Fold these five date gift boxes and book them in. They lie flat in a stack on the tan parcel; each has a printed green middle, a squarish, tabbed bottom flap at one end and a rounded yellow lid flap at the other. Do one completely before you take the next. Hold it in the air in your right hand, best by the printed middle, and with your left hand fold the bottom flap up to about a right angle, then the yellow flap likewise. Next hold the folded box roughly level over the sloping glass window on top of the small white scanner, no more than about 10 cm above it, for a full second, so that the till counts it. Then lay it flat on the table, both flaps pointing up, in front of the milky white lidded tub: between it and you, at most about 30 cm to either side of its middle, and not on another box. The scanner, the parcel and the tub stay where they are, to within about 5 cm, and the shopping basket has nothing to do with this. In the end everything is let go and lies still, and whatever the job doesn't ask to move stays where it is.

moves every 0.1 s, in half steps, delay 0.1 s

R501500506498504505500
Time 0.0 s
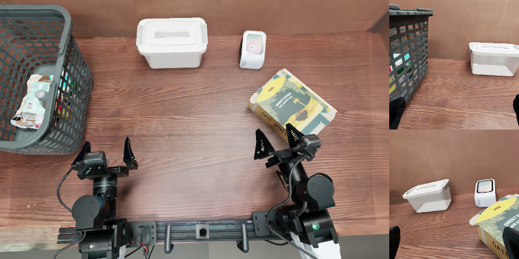C570 R553647304473501596592529526099 L440647294490504599599498510099

R503502512496508510500
R508504523490518522492
R513508531485528530492
R520512537483536538490
R527506538485542541494
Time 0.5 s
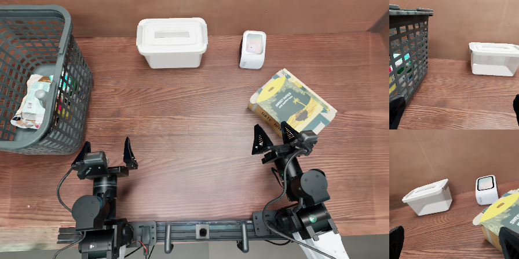C570 R551648308478504597590540518089 L440647294490504599599498510099

R532502539488544544491
R533494536491546545494
R529486533496546547492
R526476530503546549495
R526478526509546551493
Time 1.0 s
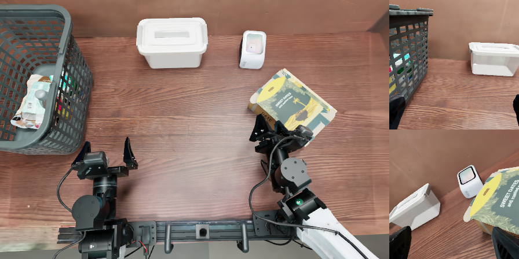C570 R553654314499512599579561494076 L440647294490504599599498510099

R525486522509544551495
R524492516512544549493
R520492511515544550500
R519498505517544549495
R520500500521544550500
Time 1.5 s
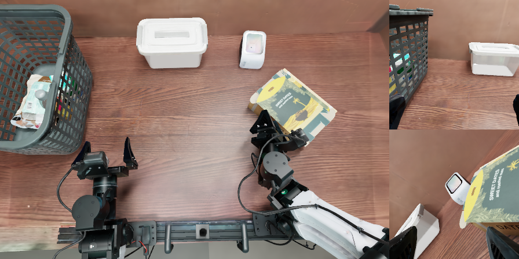C570 R555658316516513598560577480066 L440647294490504599599498510099

R518504497525544548495
R519510494524542546500
R518514492524542546494
R516514491528542545500
R513514490530542546495
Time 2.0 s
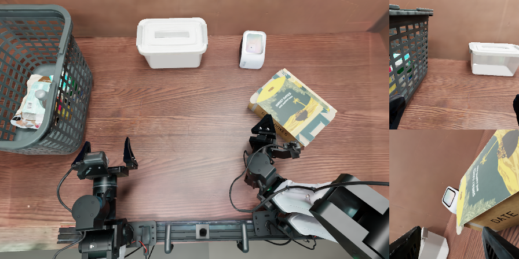C570 R557663315535509593533592479058 L440647294490504599599498510099

R515518489531542543500
R515516489535542546495
R516518491536540543500
R512504493533530536500
R513494501527522528500
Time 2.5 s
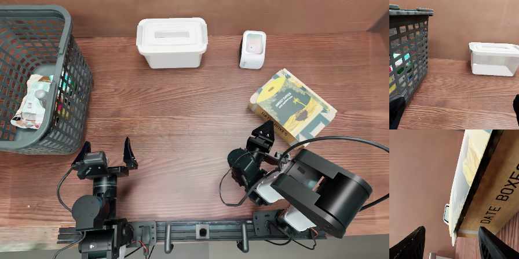C570 R559670313554507584507599487051 L440647294490504599599498510099

R515490509519516520500
R514494513512514512500
R514496513508512508500
R512494517507508506500
R512496517503506503500
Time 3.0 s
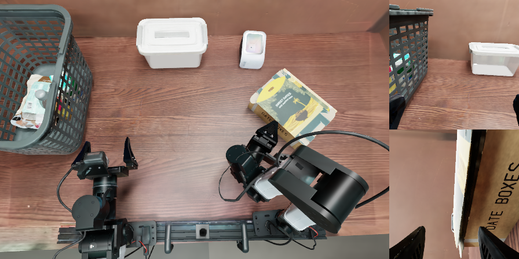C570 R562669314559505581497600496051 L440647294490504599599498510099

R510500518497506499500
R507500517
R500496515
R497494512
R494494511
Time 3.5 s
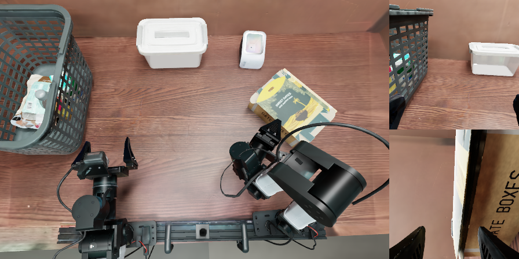C570 R564670315560507579498600493051 L440647294490504599599498510099

R494492511
R496494510
R496494510
R497496508
R497498503
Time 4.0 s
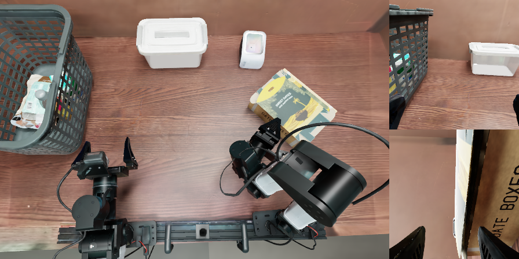C570 R564669316561506579497600495051 L440647294490504599599498510099

hold
hold
hold
hold
R503502503
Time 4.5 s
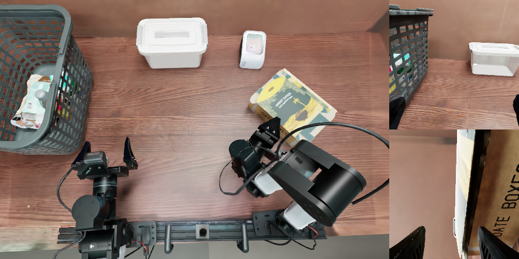C570 R563669316561506579497600495051 L440647294490504599599498510099

R507502506
R510504509500500500494
R511506511497498499494
R511510511497498497494
R510510509496496495500
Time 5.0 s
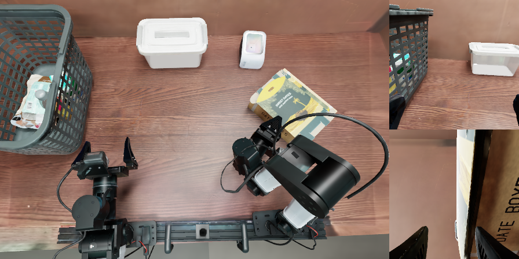C570 R565669318562505578495600497044 L440647294490504599599498510099

R506510504493496494500
R504508500491496495500
R501506497495496498500
hold
R501498497
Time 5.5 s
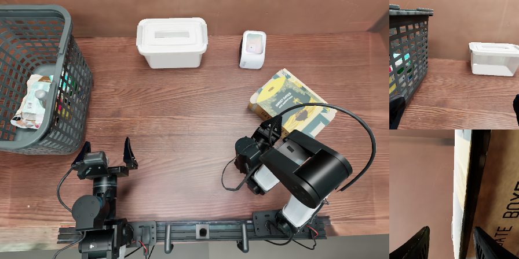C570 R566671319561506579497600494042 L440647294490504599599498510099

R503498497
R503498497
R505498496
R503498497
R501498497
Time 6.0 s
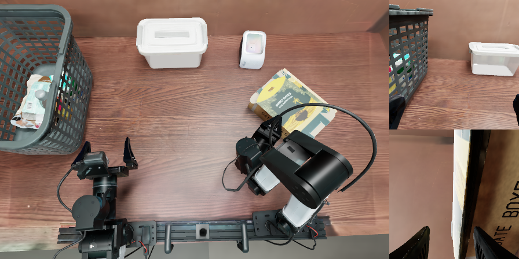C570 R566671319560507579497600494042 L440647294490504599599498510099

hold
hold
hold
hold
R500500500500500500460
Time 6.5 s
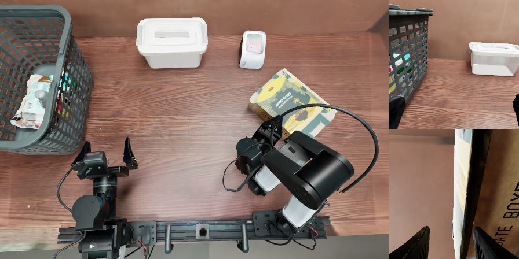C570 R566670319560507579497600494042 L440647294490504599599498510099

R500500500500500500460
R500500500500500500484
hold
hold
hold
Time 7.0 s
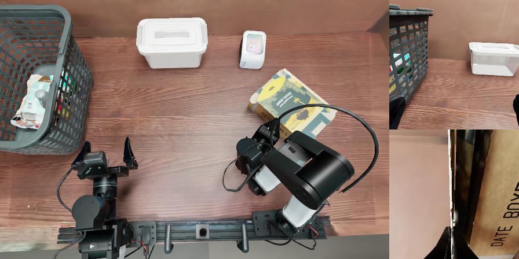C570 R566670319560507579497600494001 L440647294490504599599498510099

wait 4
R497498497500496500500
R492498492498490501500
R487496490496484502500
R485496489496480502500
R479498492496478502499
R477500492496478500499
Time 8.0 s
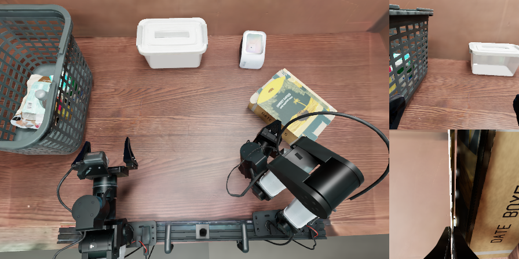C570 R566670316554508583495600493001 L440647294490504599599498510099

R481498497496484500499
R483498501497488499499
R488500503497492499540
R492502501497494497540
R492502501498496496528
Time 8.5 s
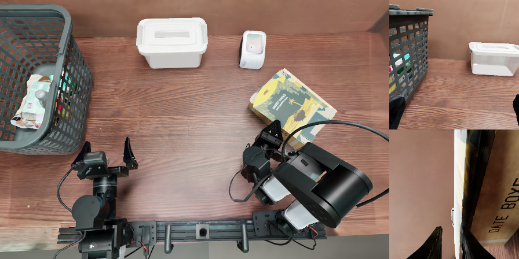C570 R564669316549509587495600492040 L440647294490504599599498510099

R494502501498496496507
R496504500
R497508499496498495500
R498506501
R498504501
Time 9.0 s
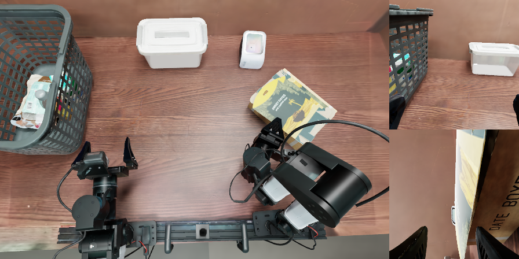C570 R564669316548509587496600492046 L440647294490504599599498510099

R501502502500504500500
R504502505503510501500
R507502510504518500500
R510500513507526501500
R512496512509526501495
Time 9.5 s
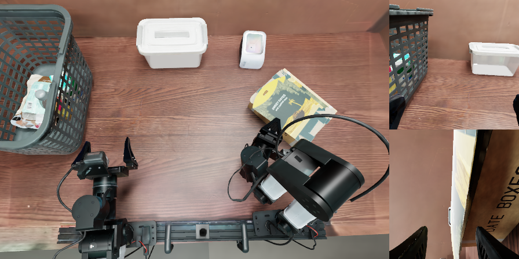C570 R564671317551510586498599490046 L440647294490504599599498510099

R515492509510526502495
R513492505508520503500
R509490505509514505500
R508488503511510506500
R506488504509508505500
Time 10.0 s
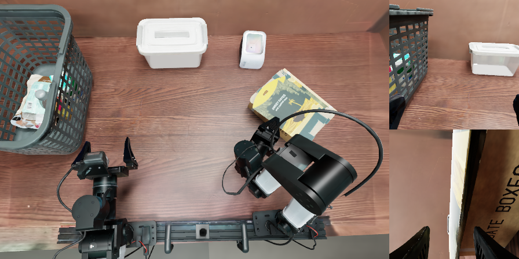C570 R564671318557508582498600492042 L440647294490504599599498510099

R505492502505508502500
R505492502505508502500
R505490502506506504500
R505494502503504503500
R503496501
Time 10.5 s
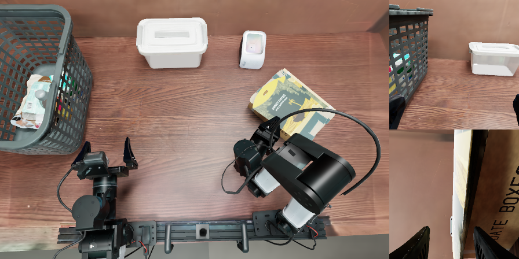C570 R565671318559507580498600493042 L440647294490504599599498510099

R501496502
R499494503
R500496500
hold
hold
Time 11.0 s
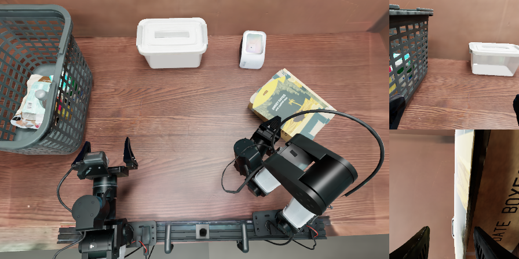C570 R565670318560507580497600494042 L440647294490504599599498510099

hold
R500500500500500500460
R500500500500500500460
R500500500500500500484
hold
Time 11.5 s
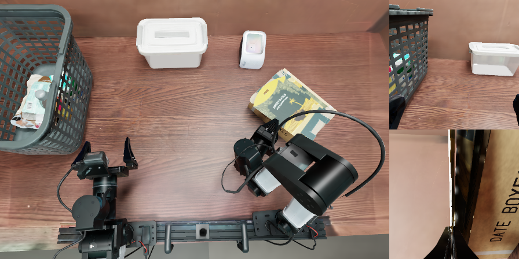C570 R565670318560507580497600494001 L440647294490504599599498510099

hold
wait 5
R497486503500494500499
R496472506500486500499
R484454513499470498499
R475448517495456493499
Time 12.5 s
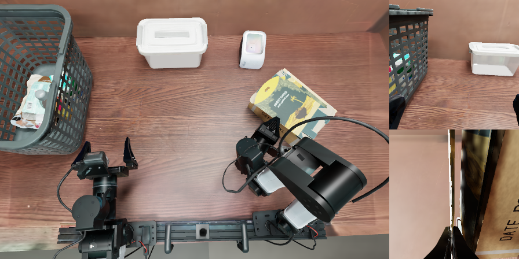C570 R565666319558506581494600497001 L440647294490504599599498510099

R447460523492446492499
R423476528492440491499
R406494529491436489499
R397496529492434491499
R394492528493432490499 L505500513500508500492
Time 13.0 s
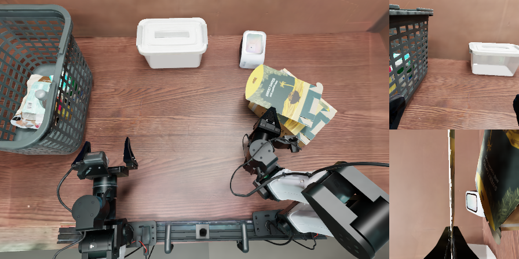C570 R555658324531506595496600495001 L440647294490504599599498510099

R391482529498432494499 L514498527500516500492
R387478531500432496499 L523508544496528500483
R387474531501432497499 L534518555494536501486
R392474526501432497499 L542524558492542501481
R396472522504432498499 L546528557490544502487
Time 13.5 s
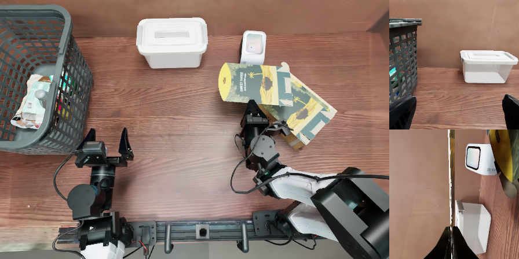C570 R539655330495509600500600491001 L443645303504500600600498496071

R402472515504430500499 L545518555492546501481
R405476512504430498499 L544496557499546503486
R412480507504428498499 L541478561505546502481
R415478504504428498499 L541480561505546502487
R421488499503428497499 L540480559505544502481
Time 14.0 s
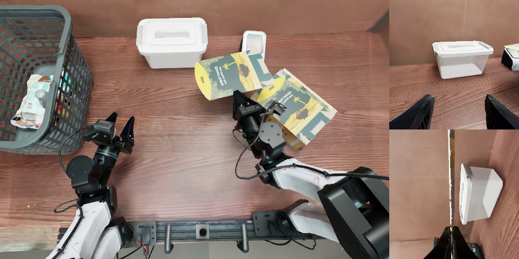C570 R528650334464506593501600493001 L449649314527505596596496473042

R425492493503428497499 L538480560506544504486
R436496488504426498499 L538480560508544503482
R443496483504426498499 L538480560510544502487
R448496479504426500499 L540482559508546503488
R450494475504426500499 L542484558508548503494
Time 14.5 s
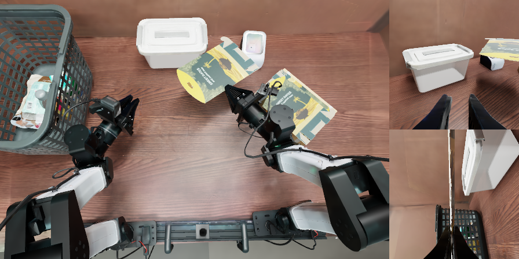C570 R520648336431505572502600495001 L456648329553504584585495447009

R456496473504426500499 L545484559507552501492
R461496471504426500499 L548490558505554502495
R465498469504428500499 L554490555504556500500
R469498468505432502499 L555488548507556501500
R474500470505444502499 L544492531506544499500
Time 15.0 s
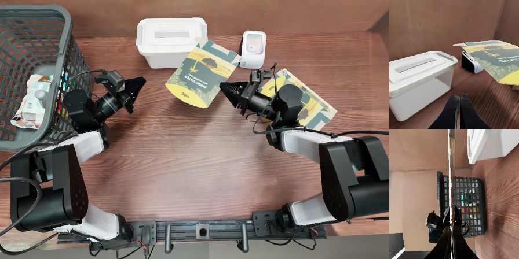C570 R516646336409503542501600496001 L463646343576502565565496424000

R479504472503452501499 L538494523504538500500
R483504475503458501499 L534496523503534501500
R487504479503462501499 L530494524504532500500
R490506482503466501499 L526496520504526500500
R492506486503470501499 L523500514503522501500
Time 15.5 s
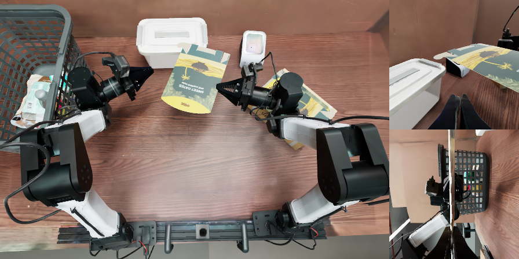C570 R514645334403501524501600497001 L467646349586501550550497414000

R493508488502478499499 L519498509503518501500
R495508487502480499499 L517498510504516500500
R495508489503480501499 L516500513504516500500
R495504493504478500499 L517502514503516501500
R495508493503478501499 L519500514502516499500
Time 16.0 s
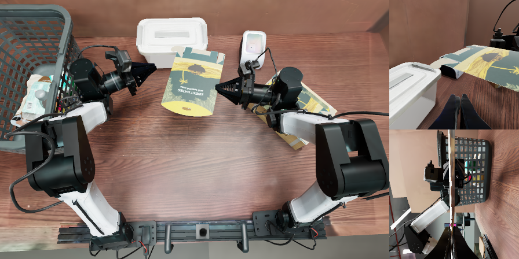C570 R513645333401501514501600497001 L469646351590501543543497410000

R497506493504482500499 L515498509503512501500
R496510491503486501499 L513500505503510501500
R497508493503488501499 L510500502503508501500
R498510494503490501499 L508500503504506500500
R498510496503492501499 L508502503
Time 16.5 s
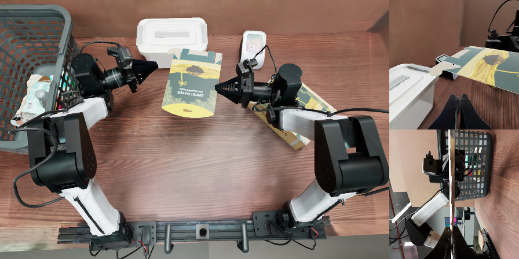C570 R513645332400501508500600498001 L470645352592501539539497408000

R498508496500494500499 L508502503
L508500503
L505498502
hold
hold
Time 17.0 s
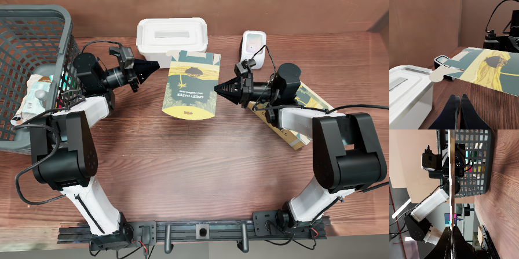C570 R512645332400500505500600498001 L471646353593500537537499407000

hold
hold
hold
hold
L500512515
L501524528
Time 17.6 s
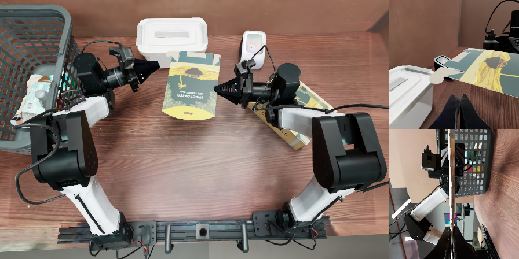C570 R512646332400500505500600498001 L471646353593500537537499407000

L505540543
L509548553
L529538553
L545526548
L560508544
